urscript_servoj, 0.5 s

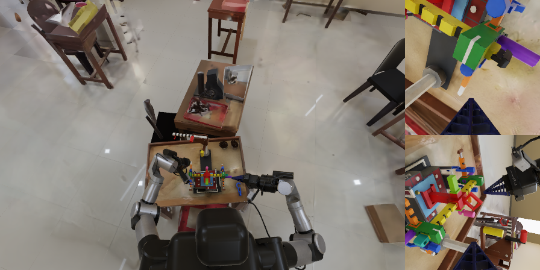R joints -9 -51 -5 -111 -106 67 122, 368 -150 267, 24 87 -44, 15 42 90, 0. L joints -49 31 -13 -86 51 93 -145, 490 125 170, 20 -34 -92, -37 84 -39, 0. Camera 51 19 1338, 50 -1 -87, -4 -100 -2
servoj([-0.1614, -0.8962, -0.0941, -1.9416, -1.8580, 1.1775, 2.1295]) # right
rq_move(255) # right
servoj([-0.8565, 0.5401, -0.2305, -1.5085, 0.8947, 1.6244, -2.5355]) # left
rq_move(255) # left

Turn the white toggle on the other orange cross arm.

servoj([-0.7621, 0.4756, 0.0014, -1.3861, 0.9949, 1.5434, -2.5644]) # left
